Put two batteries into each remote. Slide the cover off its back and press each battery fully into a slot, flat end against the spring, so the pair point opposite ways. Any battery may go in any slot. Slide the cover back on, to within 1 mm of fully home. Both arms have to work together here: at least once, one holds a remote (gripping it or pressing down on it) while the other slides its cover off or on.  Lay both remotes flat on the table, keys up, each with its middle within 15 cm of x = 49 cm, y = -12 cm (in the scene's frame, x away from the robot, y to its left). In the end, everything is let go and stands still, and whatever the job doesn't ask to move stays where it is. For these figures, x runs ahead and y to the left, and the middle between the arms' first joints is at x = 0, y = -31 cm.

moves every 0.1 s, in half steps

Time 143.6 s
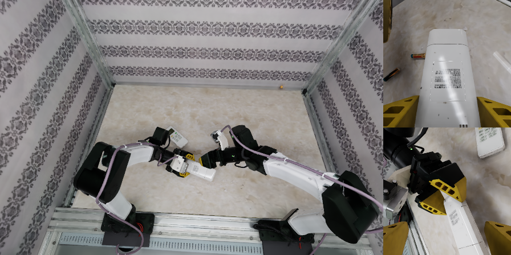C558 R509687329420559513555561557075 L499706327584552484462535415053

R499540446531480452500 L464510432447504523490
R503540446531478452500 L466508432449504521490
R507542447531478452500 L466512432449504519490
R511540449531478454500 L472514442457504515490
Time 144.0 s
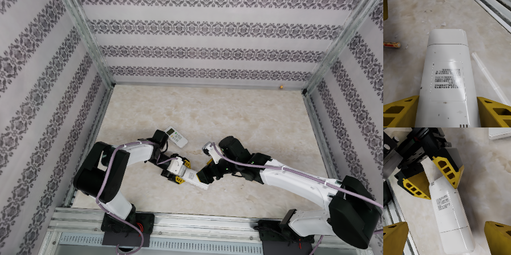C558 R508692319432572513556539573075 L494709319577558474459514410053

R511540451531476454500 L479518451463504510490
R515540453529476456500 L488522465470504506490
R519542453529476454500 L492524470476504502490
R519544459527478458500 L494524476482504497490
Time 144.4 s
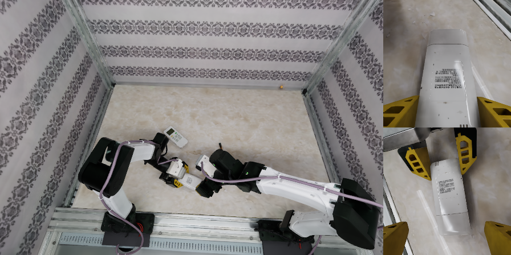C558 R507697310444582515549518586075 L492713316574560469458504409053

R520544465524482462500 L497522478486504495490
R521536481516488473500 L499514482488502495490
R521544489511494477500 L499514482488502495490
R522550493507498480500 L501512482490502493490
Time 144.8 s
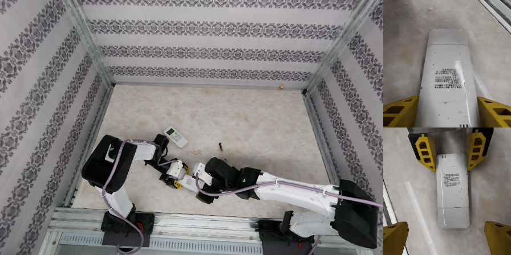C558 R508699307450585519543505590075 L492716316574560468458503409053

R521554489503498482500 L499514482488502495490
R515548491501498484500 L499512480488502495490
R512546495501500488500 L497512482488502497490
R508544498501500490500 L497514482488502499490
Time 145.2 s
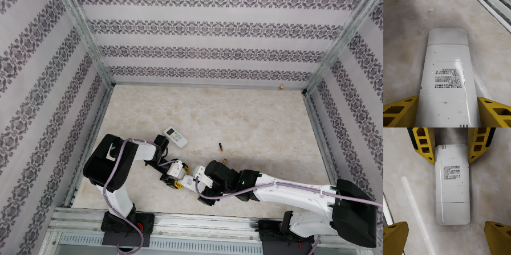C558 R509702306453586519542503591075 L492716316575558468458503409053

R506548496499500492500 L495516482488502499490
R504544498499500492500 L495516480490502499490
R502540498500502494500 L495518480490502499490
R500536498 L493518482490502501490
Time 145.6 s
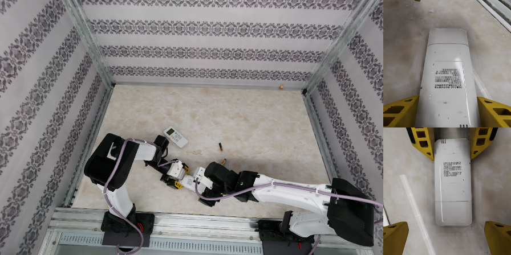C558 R510705306454587519542503591075 L493717316576557468458504409053

R502532498 L493518482488504503490
R502532498500502494500 L491516483488504503490
R504530498500502494500 L491516483490504503490
R504530498500502494500 L491516483490504505490
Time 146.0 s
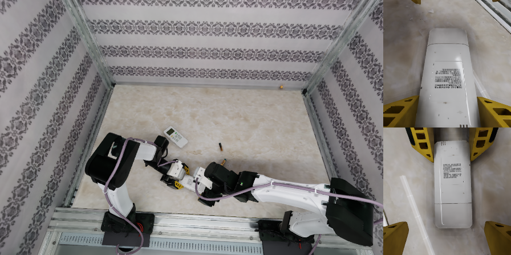C558 R510706306454586519542503591075 L493717316576556467459503409053

R504528496499502492500 L491516483492504504490
R506528496499502492500 L491514485492504504490
R506524498500502494500 L491510487494504504490
R504514500 L493510486494502506490
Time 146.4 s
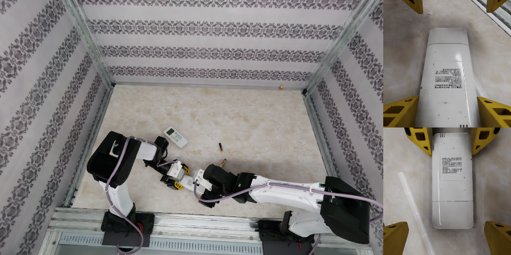C558 R510709305456588519542501591075 L493717315577554466458503409053

R500504502 L491510487494502506490
L491510487495502508490
L491508489495502508490
L491508489495502508490
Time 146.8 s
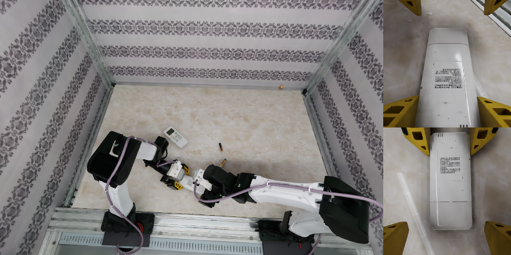C558 R510709306456588520542501591075 L493717315577553466458503409053

L491508489495500508490
L491508491496500506490
L494508492496500506490
L494508492496500506490
L494508492496500506490
L494508492496500506490
L494508492496500506490
L494508492496500506490
L494508494496500506490
L494508494496500506490
L494508494496500506490
L494508494496500506490
R498504502 L496508496496500506490
R496508504 L498508500496500506490
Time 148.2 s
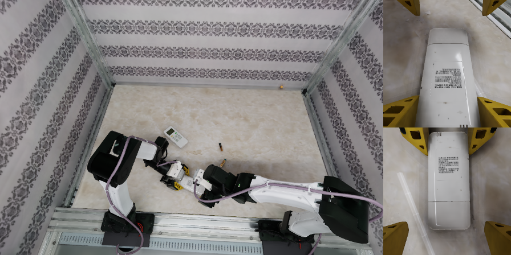C558 R511710306457588519542501591075 L493717315577554465457502410053

R494518506 L498508500496500506490
R491520511 L498508500498498506490
R491518511 L498508500498498506490
R495518508 L498508500498498506490
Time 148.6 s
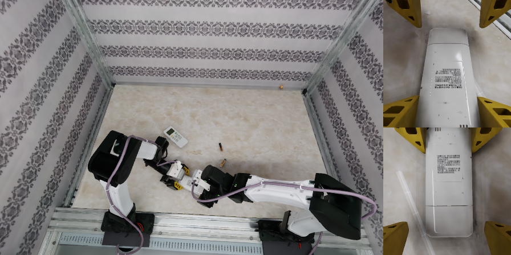C558 R510713306458589519542501591075 L493717315577553464457501410053

R499516508 L498508500
R500518506 L498508500
R500518506 L498508500
R500516504 L498508500
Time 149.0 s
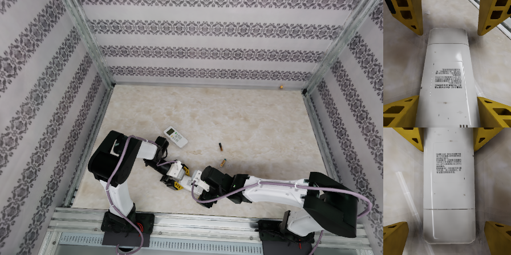C558 R509715306457588519542501591075 L493717315577553464457501410053

R500514504 L498508500
R500510504 L498508500
R502506504 L498508500
R502504504 L498508500
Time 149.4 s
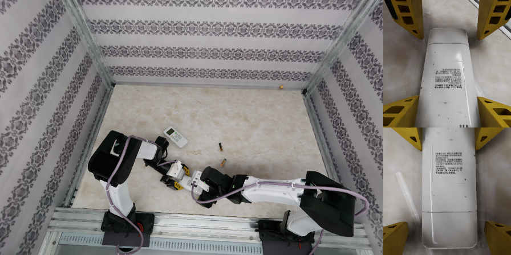C558 R509716307457588519542501591075 L493717315577554464457501410053

R504504504 L498508500
R504504502 L498508500
R504504502 L498508500
R504504502 L498508500
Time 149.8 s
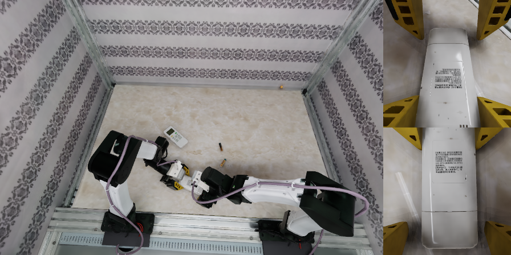C558 R509717306457588519542501591075 L493717315577554464457501410053

L498508500
L498508500
L498508500
L498508500
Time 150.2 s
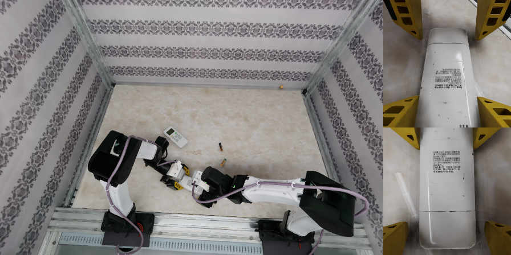C558 R509717307457588520543501590075 L493717315577554464457501410053

L498508500
L498508500
L498508500
R500500498500500500463 L498508500
